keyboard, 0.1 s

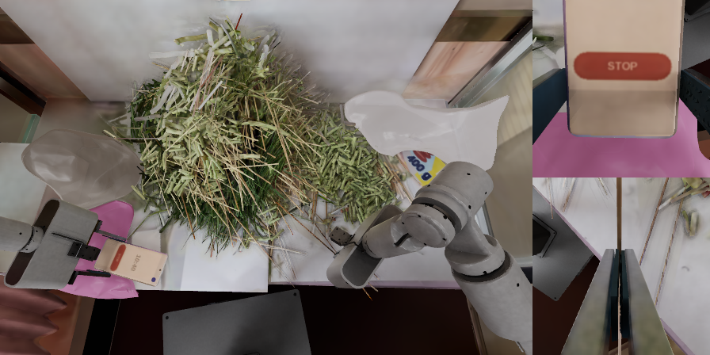R 146 649 52, -12 99 -3, 66 10 74, 1. L -392 664 55, 28 96 -8, -25 -1 -97, 76. Base. Camera 776, -3 94 35, 100 3 0

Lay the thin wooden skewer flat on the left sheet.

R> a18 f9 w5 q1 x1 L> x12 B 0 0 -0.1
